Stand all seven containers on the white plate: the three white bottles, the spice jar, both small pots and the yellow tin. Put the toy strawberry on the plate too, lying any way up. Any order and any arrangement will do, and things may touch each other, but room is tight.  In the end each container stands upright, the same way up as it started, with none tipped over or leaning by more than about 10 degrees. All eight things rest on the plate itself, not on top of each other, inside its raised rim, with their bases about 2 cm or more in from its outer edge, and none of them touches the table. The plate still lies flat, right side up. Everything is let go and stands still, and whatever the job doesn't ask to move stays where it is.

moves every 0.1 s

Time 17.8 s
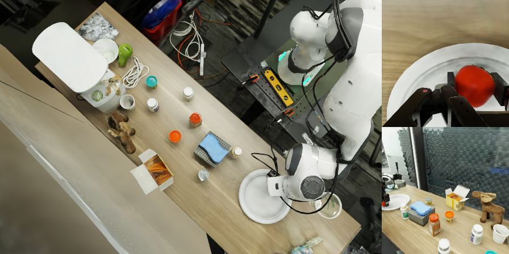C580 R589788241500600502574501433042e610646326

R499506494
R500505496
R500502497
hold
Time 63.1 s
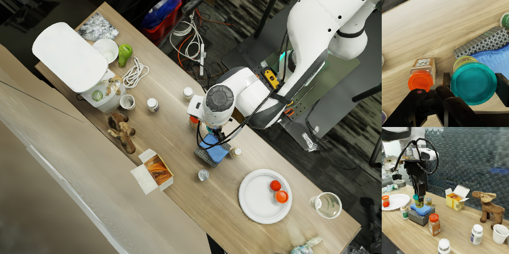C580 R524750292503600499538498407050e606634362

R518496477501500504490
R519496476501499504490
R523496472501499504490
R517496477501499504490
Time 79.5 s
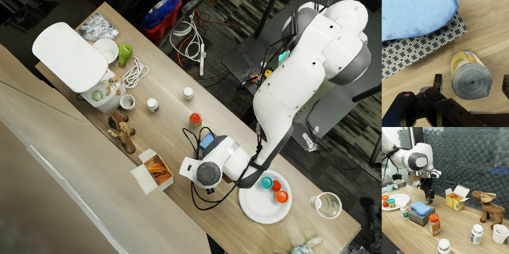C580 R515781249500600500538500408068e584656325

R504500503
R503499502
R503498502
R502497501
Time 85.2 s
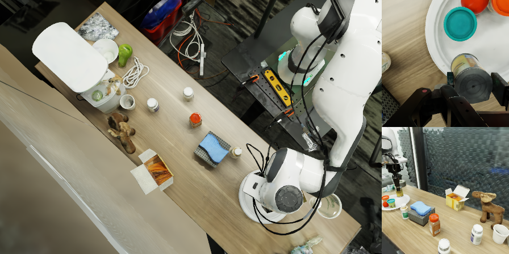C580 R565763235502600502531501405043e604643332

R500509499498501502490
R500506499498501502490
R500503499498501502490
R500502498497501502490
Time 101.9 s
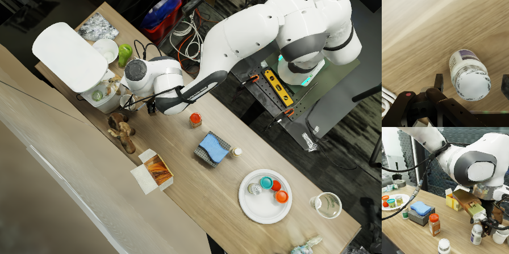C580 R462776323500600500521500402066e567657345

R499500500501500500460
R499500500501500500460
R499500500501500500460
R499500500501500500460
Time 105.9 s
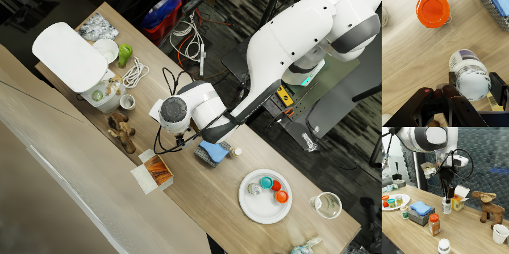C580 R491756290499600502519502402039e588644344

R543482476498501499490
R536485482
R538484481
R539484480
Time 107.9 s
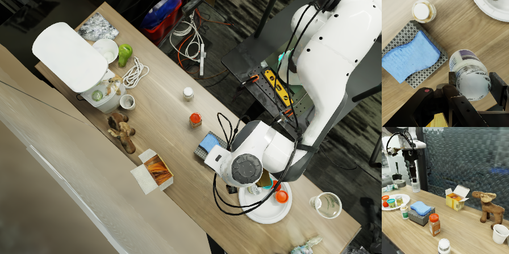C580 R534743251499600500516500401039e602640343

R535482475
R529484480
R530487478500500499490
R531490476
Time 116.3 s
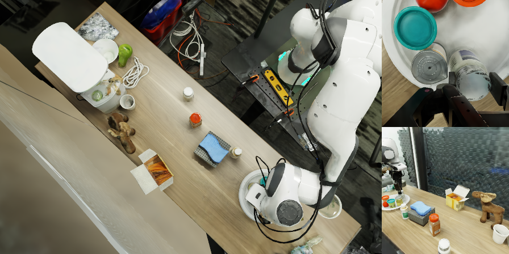C580 R566775224500600500513500401039e603651321

R501499501500500500524
R501499501500500500524
R501499501500500500518
R501499501500500500509
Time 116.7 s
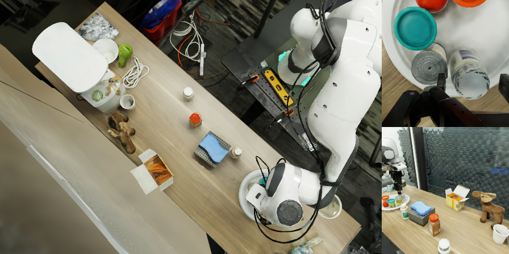C580 R567775224500600500513500401062e603651321

R500499501
R500499502
R500499502
hold
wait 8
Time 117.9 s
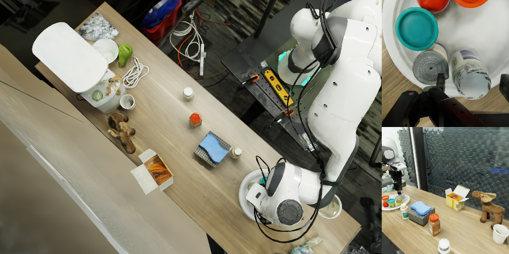C580 R567775224500600500513500401063e603651322

hold
hold
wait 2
R500487500
R499474500
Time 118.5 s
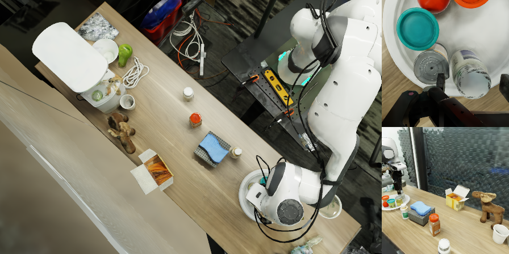C580 R567774225500600500513500401063e603650323

R492468512500500499500
R485467522500501498500
R480471532
R483481528
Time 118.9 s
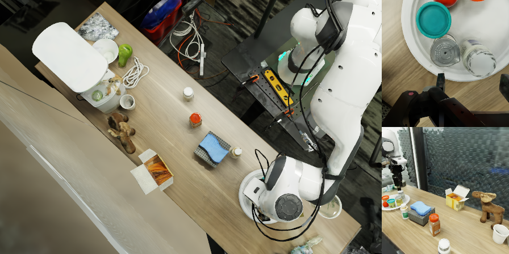C580 R562764230501600500511500401063e604646328

R483490532500499497500
R483496535500499497500
R480498540500499497500
R482499533
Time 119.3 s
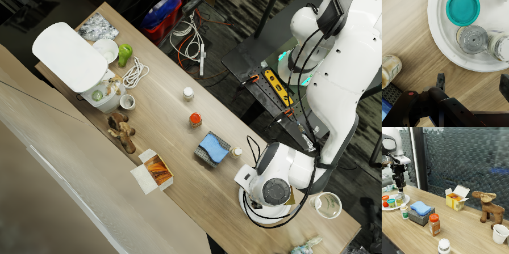C580 R557763240503600501511501401063e603643334

R481497534500499498500
R481497534499500498500
R479497538
R482498531
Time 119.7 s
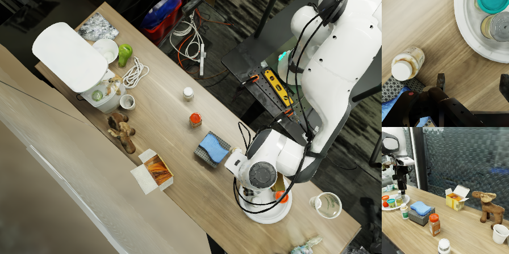C580 R551762251505600502509501400063e603641340

R481498532499499498500
R480498532
R477498536499499498500
R480498530
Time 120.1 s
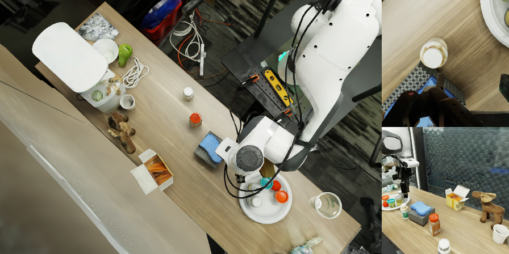C580 R544762261507600502509501400063e602639344

R480497531499500498500
R479497533
R477497537
R481497531499499498500
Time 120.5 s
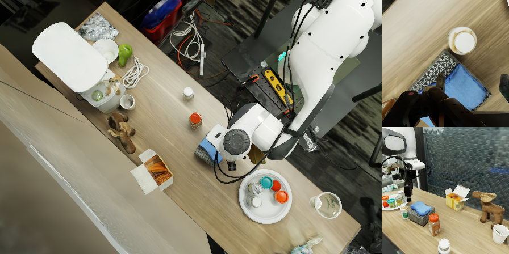C580 R538762272509600501508501400063e602638348

R481496532
R480496533499499498500
R477496536
R480496530500499498500
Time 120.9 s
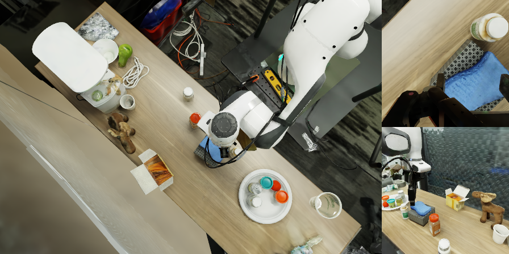C580 R532762282511599501507500400063e601637352

R479496531
R478497532500500498500
R475497536
R479497530
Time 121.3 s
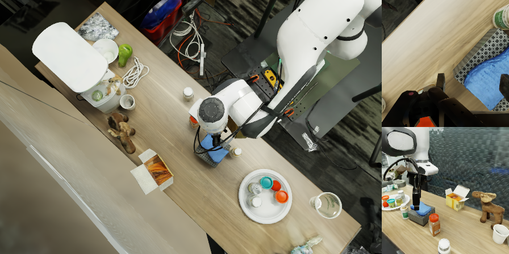C580 R527761291513599502507501400063e601637354

R478497531499499499500
R478497533499499498500
R475497537
R478497530
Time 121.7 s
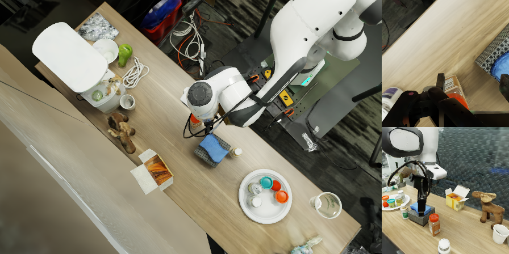C580 R520761304515599501506500400063e599636357

R477496531500500499500
R476496531500500498500
R472495535
R474495529
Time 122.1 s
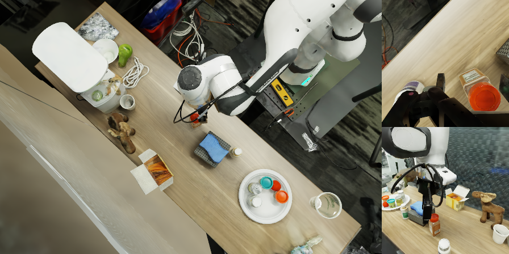C580 R515761314517599500505500400063e598636359

R472496530500499499500
R471498531501499498500
R469499532
R469500529
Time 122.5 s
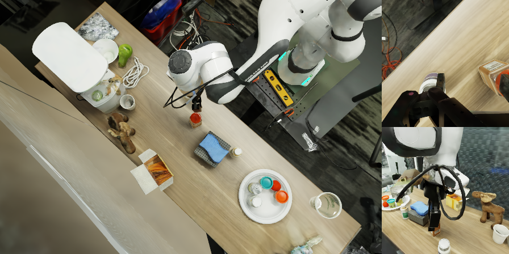C580 R511759323518598500504499400063e597636360

R471502524501499499500
R474504519
R476504516501499499500
R478505513
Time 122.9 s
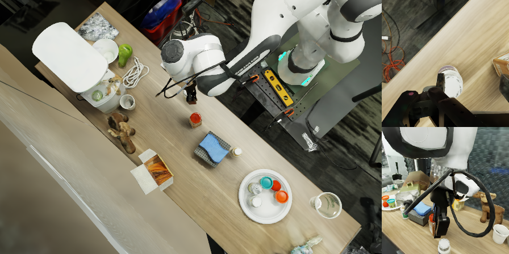C580 R506759331519598499504498400063e595637360

R480504511
R481504510502499499500
R483503507
R484505505
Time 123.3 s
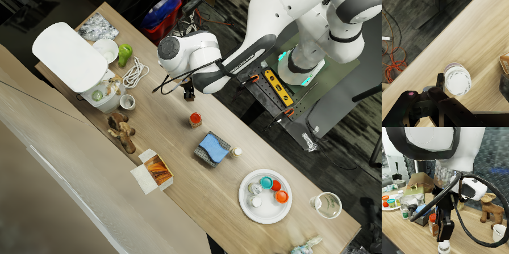C580 R504760333520598500504499400063e593638360

R484507505
R484509505
R484509505
R485507503
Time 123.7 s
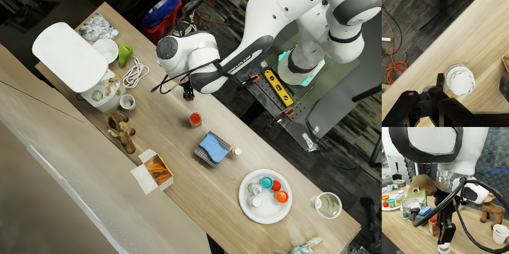C580 R504761335521598500504499400063e592638359

R485505502
R485503501
R485503501
R485503501
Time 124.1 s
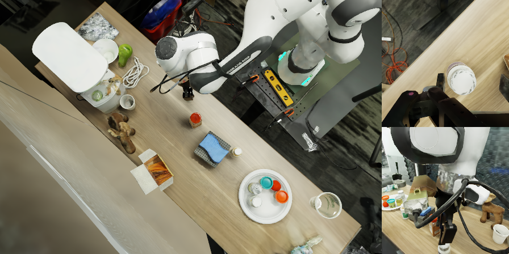C580 R503762335521598500504499400063e591639358

R487503501
R491503500
R495502499
R498501499
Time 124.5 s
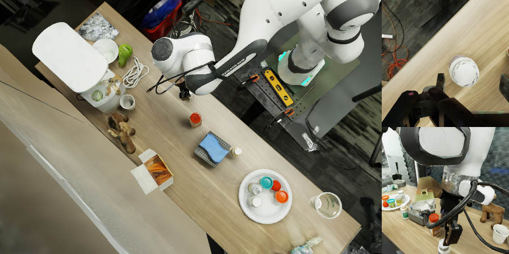C580 R500763335520598501505500400063e589640357

hold
R502498499
R502498500
R502498500
R502498500
R502498500
R502498500
R502498500
R502498500
R502498500
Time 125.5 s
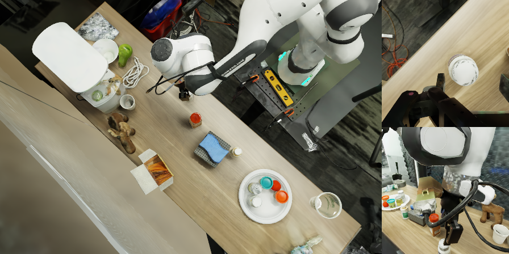C580 R499763335520598501505500400063e589640357

R502499500
R503500500
R503501500
R503501501
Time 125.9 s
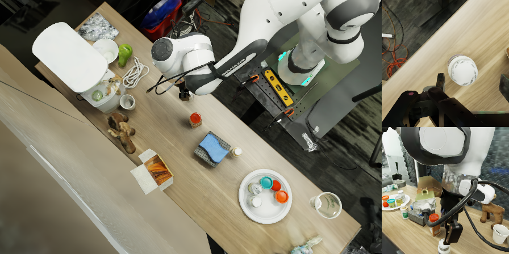C580 R500762335520598501505500400063e589640357

R502501501
hold
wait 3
R499506500
R499512500
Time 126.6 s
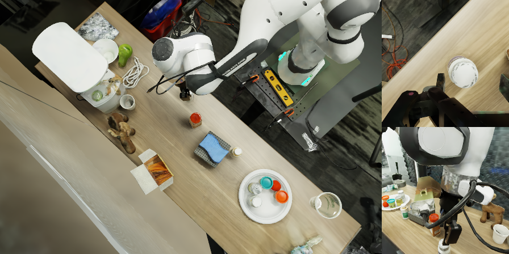C580 R501763335521598501505500400063e589640357

R499520500
R497524500
R495527499
R494524499
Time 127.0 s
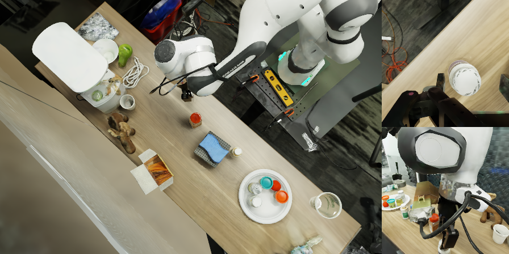C580 R502767335521598501504500400063e588640356

R493522499
R492519499
R492518500
R492517500
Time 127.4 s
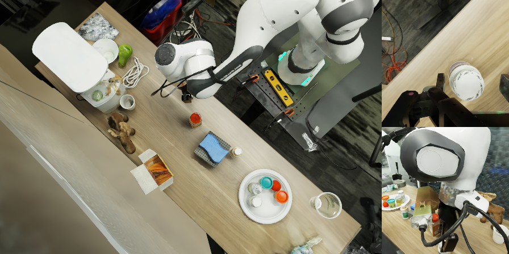C580 R502771335521598501504500400063e587641355

R492515500
R493515499
R493515499
R493513499
